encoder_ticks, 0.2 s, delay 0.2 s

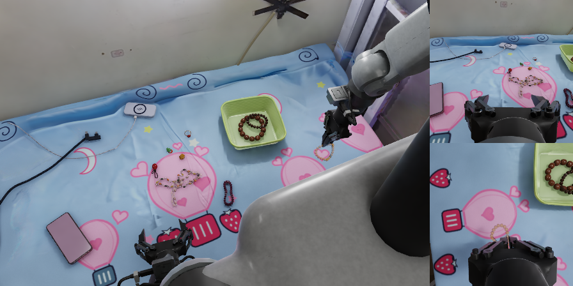R joints 55 48 -143 105 63 -11 -16, 364 -297 96, 2 14 -99, 99 -14 0, 5. L joints 111 -75 -32 -125 -9 20 0, 302 218 130, 81 -11 -57, -13 -99 1, 89. Camera -52 227 1041, 49 -21 -85, -39 -92 0
2671,2594,417,3242,2762,1924,1868,5,3312,1198,1680,626,1941,2270,2049,89

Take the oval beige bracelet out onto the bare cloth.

2636,2581,405,3232,2738,1946,1887,0,3312,1198,1680,626,1941,2270,2049,89
